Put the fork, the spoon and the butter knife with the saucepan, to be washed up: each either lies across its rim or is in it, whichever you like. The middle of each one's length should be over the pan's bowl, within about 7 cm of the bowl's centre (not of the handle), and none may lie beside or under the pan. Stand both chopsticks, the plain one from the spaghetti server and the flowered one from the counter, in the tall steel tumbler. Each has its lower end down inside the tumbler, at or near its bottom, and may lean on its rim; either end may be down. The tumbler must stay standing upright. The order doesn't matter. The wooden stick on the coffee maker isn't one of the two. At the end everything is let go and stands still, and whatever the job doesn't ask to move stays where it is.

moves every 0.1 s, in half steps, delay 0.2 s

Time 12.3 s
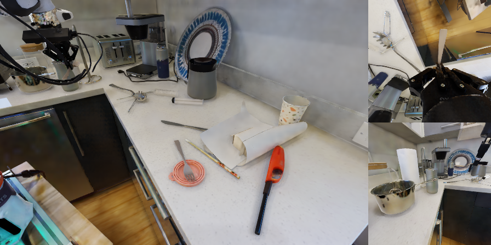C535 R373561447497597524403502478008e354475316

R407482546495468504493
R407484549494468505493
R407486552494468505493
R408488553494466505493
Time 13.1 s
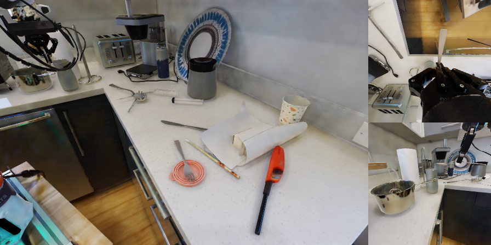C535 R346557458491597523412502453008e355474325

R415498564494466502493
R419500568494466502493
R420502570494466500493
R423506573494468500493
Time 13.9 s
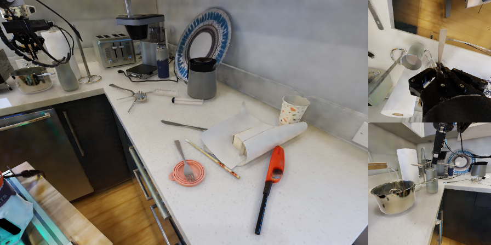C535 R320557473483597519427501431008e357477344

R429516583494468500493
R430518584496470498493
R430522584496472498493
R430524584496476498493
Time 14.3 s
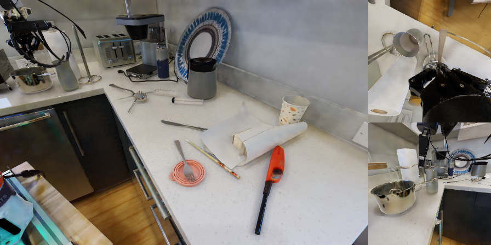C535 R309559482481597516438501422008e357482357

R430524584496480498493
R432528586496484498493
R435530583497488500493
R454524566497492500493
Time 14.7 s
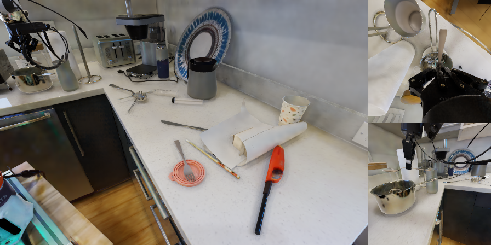C535 R298562492480597514446501416008e355489370

R463526558496496498493
R471526552
R474524546
R476524542
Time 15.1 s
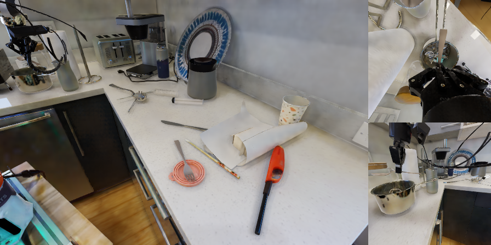C535 R290565500478597513449500414008e352498380

R486520533
R494522527
R501522520
R503524516498500494493
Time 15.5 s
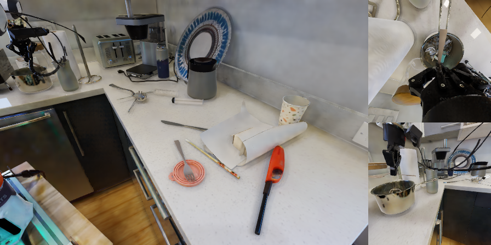C535 R285567504477597512450499414008e349504385

R505526515499500493493
R505526515499500493493
R503528513499500493493
R505522515
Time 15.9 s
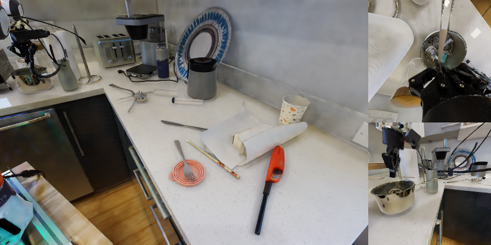C535 R285570505477597512450498414008e349506387

R506518513
R507512515
R507510515
R506508513
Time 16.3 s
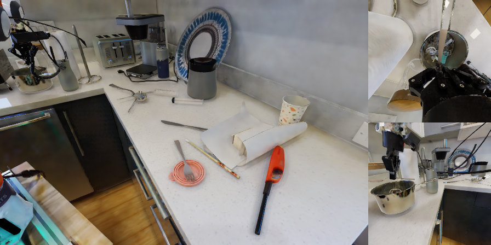C535 R284572505477597511450498413008e348507387

R508510512
R505508509
R504506505
R504502502
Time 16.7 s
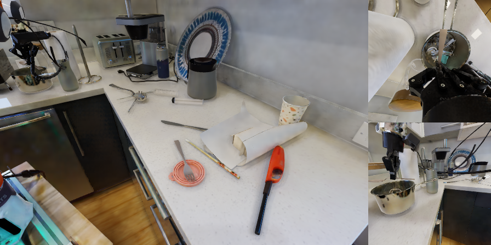C535 R285573506478597512450500414008e348508388

hold
hold
hold
hold
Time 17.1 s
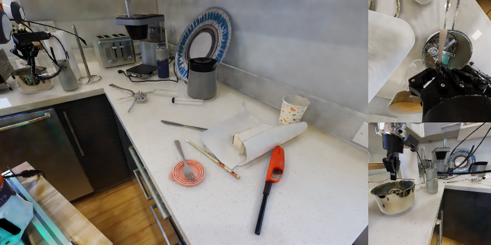C535 R285573507480597512450500414008e347510389

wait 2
R503506497
R505512496
R506512498
R507516496
R510520496
R510518496
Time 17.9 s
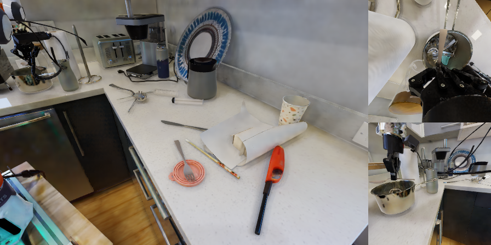C535 R285574507480597511450500414008e347510389

R507514496
R506508498
R504506499
R504504499
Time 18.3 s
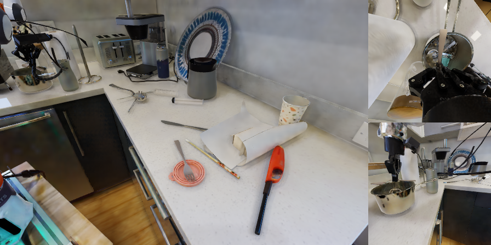C535 R286575506481598510449499414008e347510389

R503504500
R504502499
R503502495
R503500492
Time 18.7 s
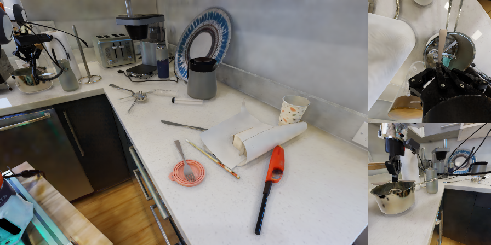C535 R286576507480597512449500414008e347510389

R501500492
R499500493
R498500494
R497498497
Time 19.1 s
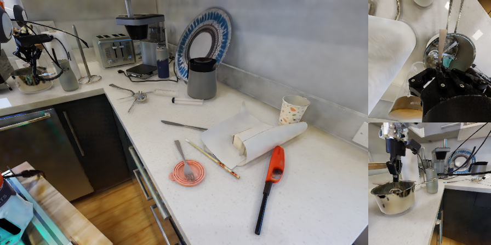C535 R287576507480597512449500414008e348509388

hold
hold
hold
hold
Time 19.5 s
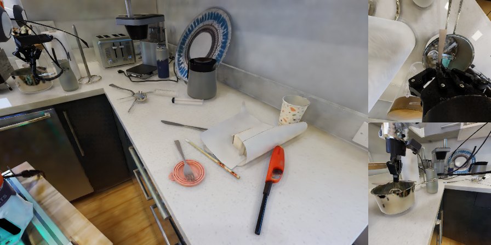C535 R287576506480597512450500414008e348508388

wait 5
R498498501500500503516
R498498501501500502516
R500500503501500502515
R500500503500500500506
hold
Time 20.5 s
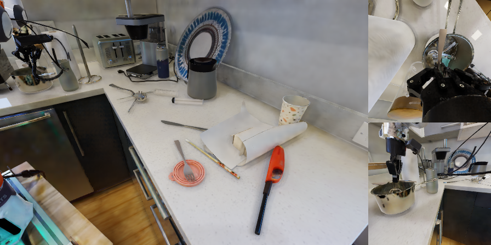C535 R287576506479597511450499414020e348508388

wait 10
R500478500
R500456500
R518446484
R535446464
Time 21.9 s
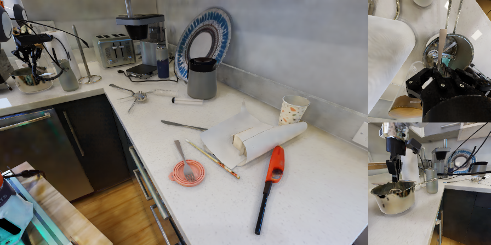C535 R287575506479597512450499414023e349508388

R555460444
R573474426
R582486415
R584496411
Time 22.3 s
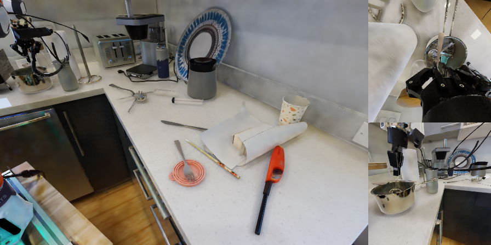C535 R291567505478597512450499413023e351504385

R585504405
R582508405
R583510404
R585510405
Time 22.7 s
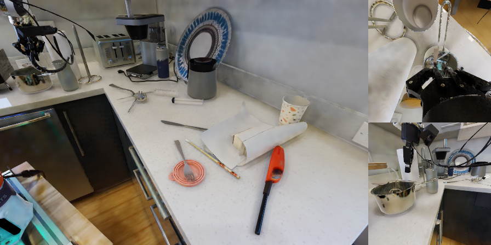C535 R302565496477597510450497413023e357494376

R586512407505500496500
R586512410505500496500
R587512411505500496500
R587512414505502496500
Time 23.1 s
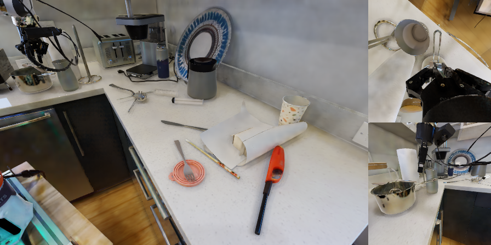C535 R313566485477597509451497413023e360486364

R588514418506502495500
R591514421506502495500
R593514424506500495500
R596514427505500496500
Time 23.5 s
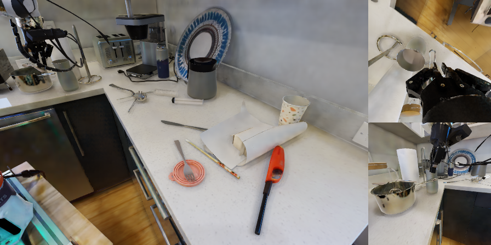C535 R324567476478597509452497412023e360480354

R596512430505502496500
R594512431505502496500
R594514434505502496505
R594514434505502496505
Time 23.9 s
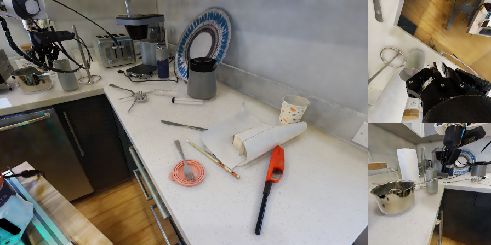C535 R337568467478597508453497412023e360477345

R592514436505500496500
R594514437
R594514440
R592514441
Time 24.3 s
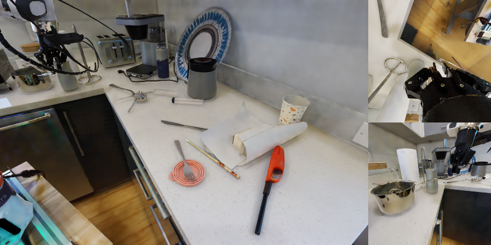C535 R350570460479597508454498411028e359475338

R592516441
R593516443503500497500
R592516444
R590514445
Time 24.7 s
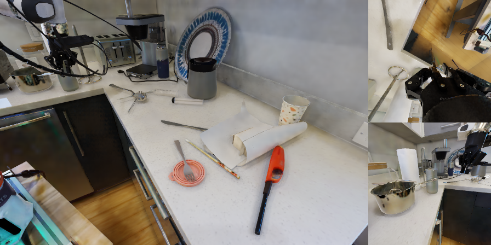C535 R363572454479597509454498411028e359475334

R590514445
R587514445500500497500
R589514444
R589514444
